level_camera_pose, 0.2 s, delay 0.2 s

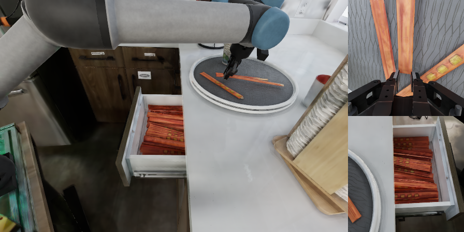R 231 346 629, -11 96 27, -24 24 -94, 19. Camera 407, 2 69 73, 100 -3 0
R558586407489596527476524406019

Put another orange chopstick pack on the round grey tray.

R558588407489596527475524406031
